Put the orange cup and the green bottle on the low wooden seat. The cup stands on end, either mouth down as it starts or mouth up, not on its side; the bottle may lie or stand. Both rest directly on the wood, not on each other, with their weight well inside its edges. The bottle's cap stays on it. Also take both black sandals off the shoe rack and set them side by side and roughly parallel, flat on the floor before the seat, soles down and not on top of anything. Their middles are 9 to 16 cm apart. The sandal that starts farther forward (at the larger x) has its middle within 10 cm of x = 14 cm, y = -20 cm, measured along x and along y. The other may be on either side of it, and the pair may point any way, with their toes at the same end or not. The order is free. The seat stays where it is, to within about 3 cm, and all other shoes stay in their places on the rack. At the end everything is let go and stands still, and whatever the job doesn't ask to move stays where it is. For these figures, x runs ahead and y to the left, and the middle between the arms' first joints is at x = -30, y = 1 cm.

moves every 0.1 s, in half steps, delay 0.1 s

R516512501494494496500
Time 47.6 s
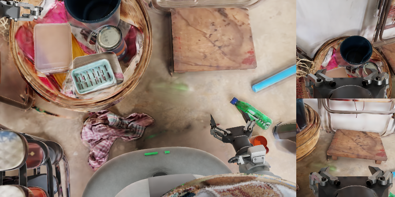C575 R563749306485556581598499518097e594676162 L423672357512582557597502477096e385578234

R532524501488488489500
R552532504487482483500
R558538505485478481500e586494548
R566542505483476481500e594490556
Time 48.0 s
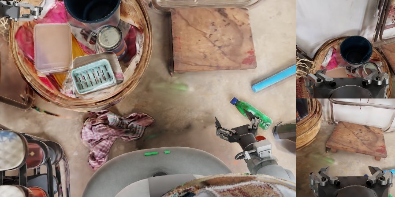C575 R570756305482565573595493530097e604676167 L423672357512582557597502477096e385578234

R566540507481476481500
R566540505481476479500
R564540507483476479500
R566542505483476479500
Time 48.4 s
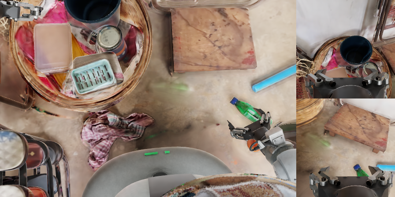C575 R581764306479577560587487547097e620673179 L423672357512582557597502477096e385578234

R566542505481478479500
R564544503481478481500e575468579
R562544501481476481500e570464583
R560542499481476481500
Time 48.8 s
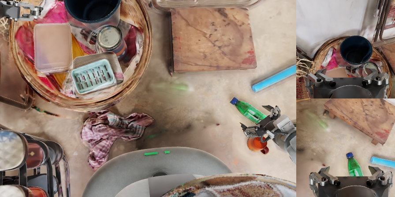C575 R594772306481586546576483562097e632669193 L423672357512582557597502477096e385578234

R550534500485482483500
R540530498489486487500
R522520495492492494500
R520516497494494494500e519484531
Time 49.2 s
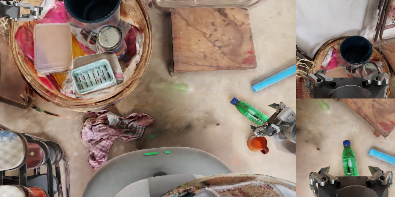C575 R601777307484591538568483571097e639665203 L423672357512582557597502477096e385578234

R518514499494492494500e519484533
R522514499492492494500
R516514497494494496500
R514512497496494496500
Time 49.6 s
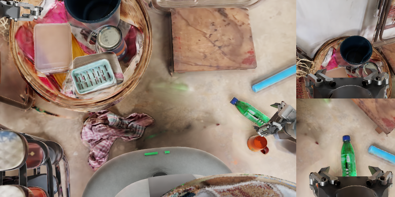C575 R605780307486593533564483575097e641663208 L423672357512582557597502477096e385578234

R512512497494494496500
R514510501494494496500
R514510501496496496500
R510508496
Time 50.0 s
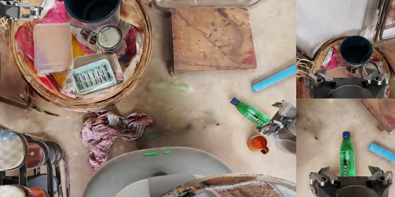C575 R607781307487594530561484578097e642663211 L423672357512582557597502477096e385578234

R504504496e506492508
Re506492508
hold
hold
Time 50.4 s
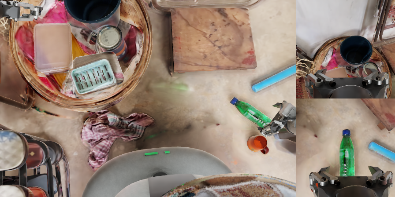C575 R607782306487595530561484578097e643663213 L423672357512582557597502477096e385578234

hold
R494520508500498500487
R487538513500498500487
R481554513498500500490
R479560511
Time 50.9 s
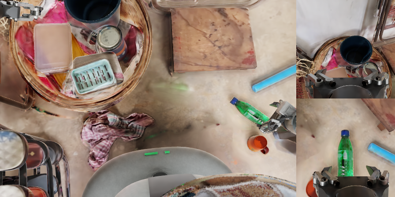C575 R606788309488595530560483578084e640668215 L423672357512582557597502477096e385578234

R483562511
R486562509
R490556508498500502490
R490548508500500502490
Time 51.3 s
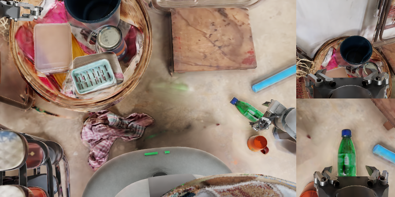C575 R604799313487595530560483579081e635676218 L423672357512582557597502477096e385578234

R496530504500500500460
R496512498498500500460
R498502500500500500469
R498500500500500500484
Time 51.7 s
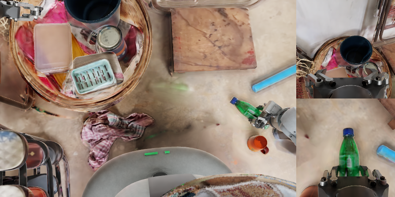C575 R603802313487595530560484579051e633679220 L423672357512582557597502477096e385578234

R498500500500500500485
R498500498500500500485
R498476498
R498448498
R502414508
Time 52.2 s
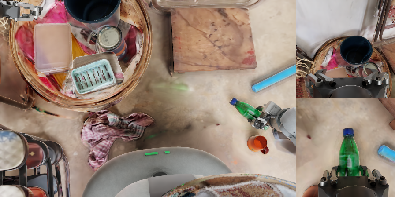C575 R602798312487595529560484579050e635676219 L423672357512582557597502477096e385578234

R503394512
R501386516
R501384518
R501428514
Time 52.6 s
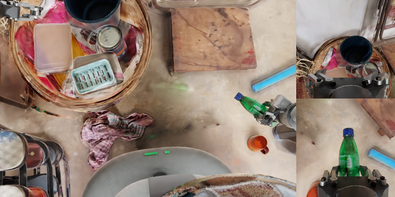C575 R602778313487595529560485578050e641667217 L423672357512582557597502477096e385578234

R502470510e514476509
Re506490506
hold
hold
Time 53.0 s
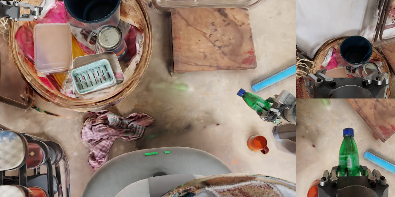C575 R602774314487595529560484578050e643663219 L423672357512582557597502477096e385578234

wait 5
R495500526498496502490
R488502550496494502490
R485502565498494502490
R477510559496494504490
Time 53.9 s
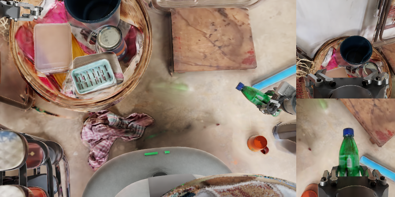C575 R601773323485595528557485581050e642666226 L423672357512582557597502477096e385578234

R477510561494492504490
R479508563494492502490
R479508563496492502490
R475510563496492504490
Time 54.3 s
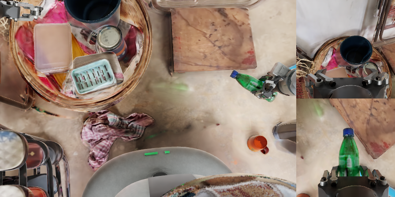C575 R597774336483596524552488585050e637672238 L423672357512582557597502477096e385578234

R477510563494494504490
R477508565494494502490
R475508563496492502490
R475508563496492504490
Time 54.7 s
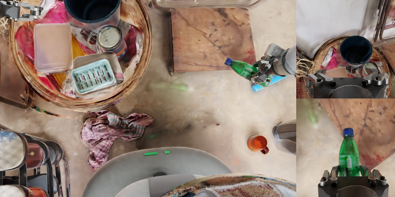C575 R593774350480596520548492588050e631676252 L423672357512582557597502477096e385578234

R477510563494492504490
R477508565494492504490
R475508563494492504490
R475510561496494502490
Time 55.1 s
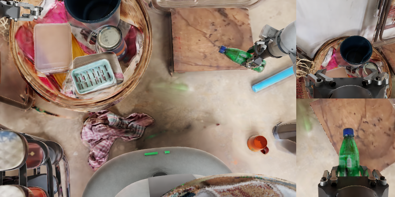C575 R589774363476596516542496591050e622677267 L423672357512582557597502477096e385578234

R475510563496494502490
R473512561494492504490
R478528555494494502490
R482548545
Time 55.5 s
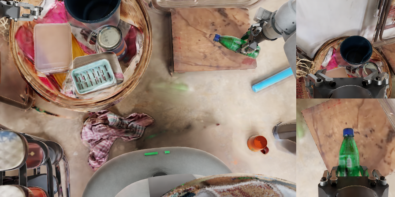C575 R585776377474596513537498593050e609675281 L423672357512582557597502477096e385578234

R487556519
R490550504
R496530496498500500530
R496510496498500500530
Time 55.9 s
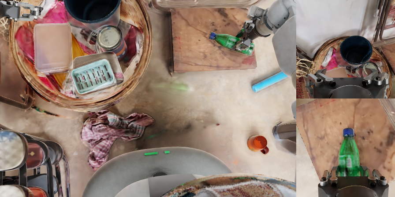C575 R584785379475596511538499593055e599674289 L423672357512582557597502477096e385578234

R498502500500500500524
R498502500500500500508
R498502498
R496502498
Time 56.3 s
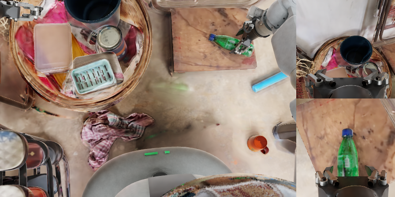C575 R584784380475596511538499593079e598674290 L423672357512582557597502477096e385578234

R496502498
hold
R502480498500498500517
R504458498500498500517
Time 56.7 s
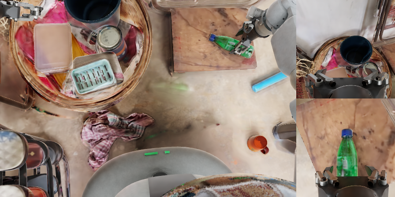C575 R583784379474596511537500593084e600674288 L423672357512582557597502477096e385578234

R512430495502500500512
R517416487
R519414469
R520418453
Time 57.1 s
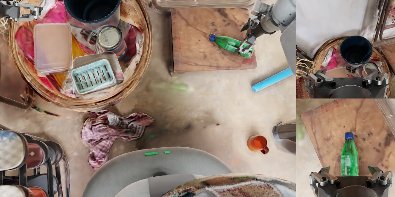C575 R585769375475596511537500593096e611673282 L423672357512582557597502477096e385578234

R515452467
R508478492
R500494502
hold
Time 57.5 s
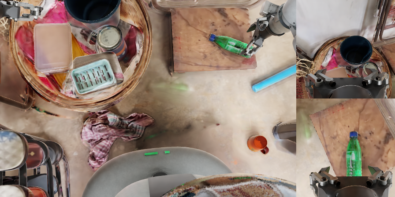C575 R587763371475596511537499593096e619672276 L423672357512582557597502477096e385578234

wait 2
Re502498500
R498498502502500502500e504498496
R496500504506500504500e510496490
R490500506510500506500e519494485
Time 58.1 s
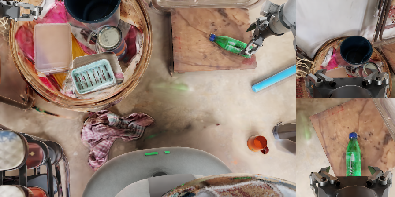C575 R586763372473595514537498593096e620672275 L423672357512582557597502477096e385578234

R488502501512502507500e523492479
R484500499512502507500e527490475
R482500495514504509500e531488473
R480500493514506511500e535486468
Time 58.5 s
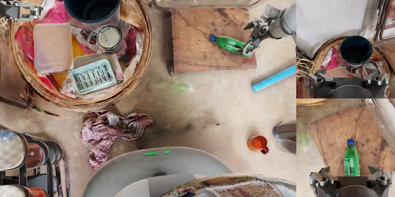C575 R582762374467591524540491591096e625670271 L423672357512582557597502477096e385578234

R481502483511508513500e538482466
R479500477511510515500e540478462
R484504465509512512500e542476458
R488508457507516512500e542472456
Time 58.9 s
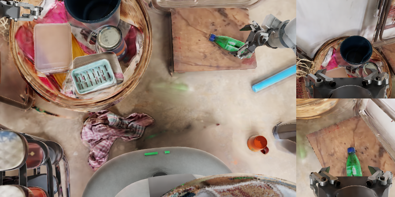C575 R577762371460585535549488586096e632666264 L423672357512582557597502477096e385578234

R490510448503520514500e540468456
R499514436499524514500e540464456
R509520426495528512500e538462456
R520526417492530508500e536460456
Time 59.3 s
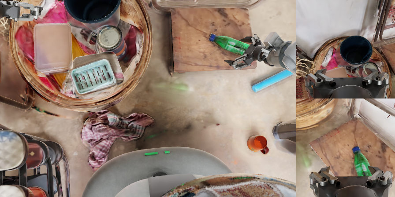C575 R576763361459580544566493575096e639660255 L423672357512582557597502477096e385578234

R528532405488534505500e534458457
R537536396484536503500e532454459
R545540382480536501500e528454461
R552540374476536499500e526454461
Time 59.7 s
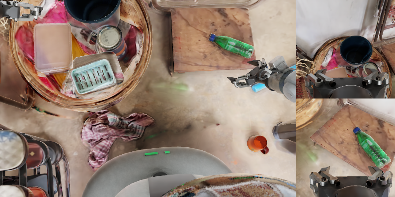C575 R583770342468583545583502555096e646651247 L423672357512582557597502477096e385578234

R558540364474538495500e522454465
R560536361474536491500e519454469
R558532354472534491500e515456471
R554526356470530491500e513460473
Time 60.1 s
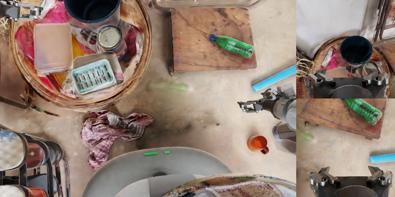C575 R595777315483592536595506530096e649643241 L423672357512582557597502477096e385578234

R552520362472528489500e511462476
R546512374474524489500e509466482
R537508386476520491500e507470484
R532504405480516491500e505476486
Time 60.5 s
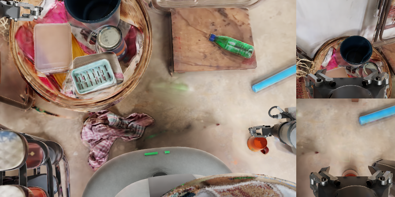C575 R604780291495598521599502511096e651637237 L423672357512582557597502477096e385578234

R523502427486512493500e502482490
R512500456492506496500e502488494
R505500478e500494498
R502500492
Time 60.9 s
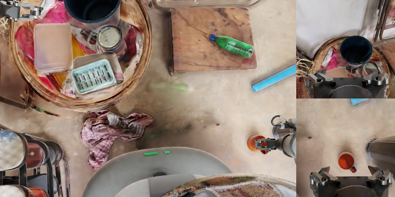C575 R607780281499599515600500506096e652634236 L423672357512582557597502477096e385578234

R502500496
hold
hold
hold
hold
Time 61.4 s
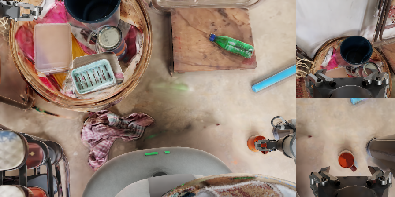C575 R607780281500599515600500506096e652634236 L423672357512582557597502477096e385578234

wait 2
R496514500510500500500
R494528502520500501500
R488548489520500503500
R486556493520500503500
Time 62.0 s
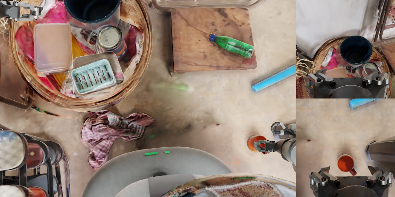C575 R607784283499596527600499505096e651637236 L423672357512582557597502477096e385578234

R490566502510500500486
R492570510502498500486
R493564522500498502481
R495558518500500502489
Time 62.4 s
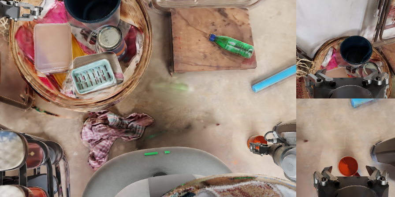C575 R606797285499595531600500506080e649646238 L423672357512582557597502477096e385578234

R498534510500500500460
R496512502500500500462
R496502498500500500472
R498502498500500500482
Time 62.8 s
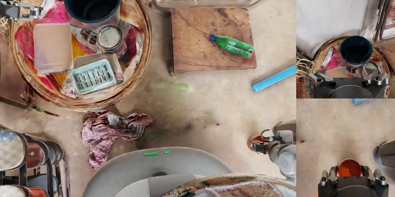C575 R606801286499595532600499505056e648650240 L423672357512582557597502477096e385578234

R498502498500500500482
R496502500500500500482
R496474502
R496446506
R494424540
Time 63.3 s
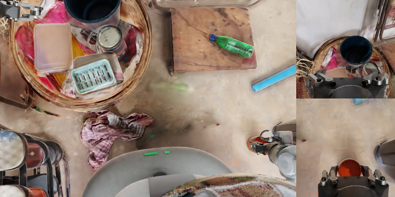C575 R604796285499595531600500506056e648648240 L423672357512582557597502477096e385578234

R491418572
R482420595
R480424599
R479428603
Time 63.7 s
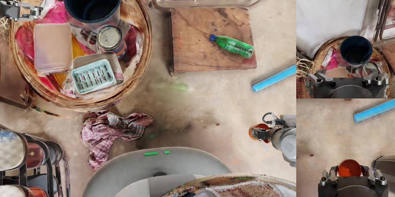C575 R602782300499595530600499505056e650642240 L423672357512582557597502477096e385578234

R479428603
R487454565
R493482528
hold
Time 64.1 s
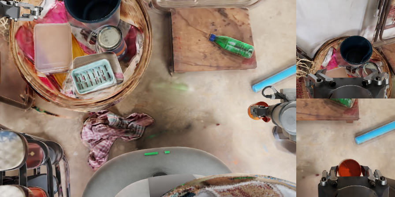C575 R599773313499595532600499505056e649642242 L423672357512582557597502477096e385578234

hold
R483500519
R468500537500502500490
R451498556502504502490
R449498560
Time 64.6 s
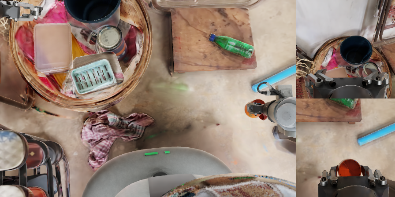C575 R595773317500595531600499504056e648646246 L423672357512582557597502477096e385578234

R449498562502504502490
R451498562502506500490
R451498562
R447498560500504502490
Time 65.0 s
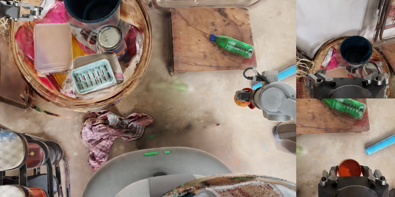C575 R585774328501595531600499501056e642654253 L423672357512582557597502477096e385578234

R449498560
R449498562502504500490e466522555
R449498560502504500490e463518556
R452502554500504500490
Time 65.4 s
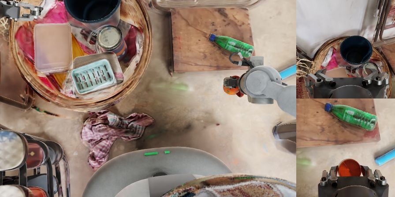C575 R576773340501595531600499498056e636661263 L423672357512582557597502477096e385578234

R454504552
R451500556502504500490
R449498560502506502490
R449498558e454508554
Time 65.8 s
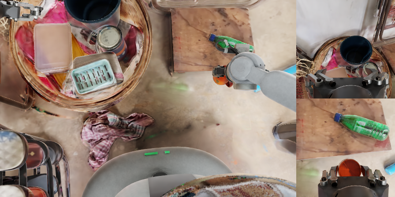C575 R567774349502595531600499494056e627665272 L423672357512582557597502477096e385578234

R451498560502504500490e451502556
R455500558502504498490
R452504550500504500490
R452500554500504500490
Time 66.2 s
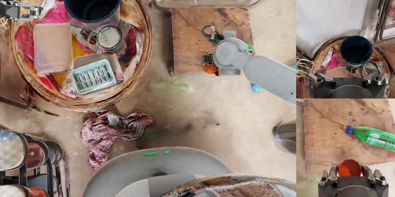C575 R558774360503595531600500492056e617667281 L423672357512582557597502477096e385578234

R451500558500504500490
R453498556e442496545
R470498537500504500490e462490534
R483510525
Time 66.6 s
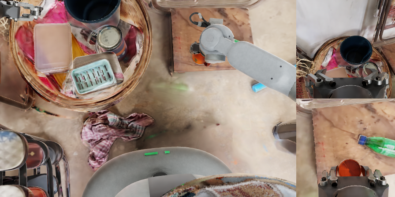C575 R549774370503595531599500489056e607668288 L423672357512582557597502477096e385578234

R485522519
R483522519
R485518515
R491512512e483492515
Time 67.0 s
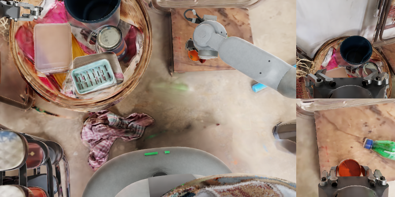C575 R546778373504595531599500488056e602668292 L423672357512582557597502477096e385578234

R498512506e489488514
R502510506
R502514502
R498514504
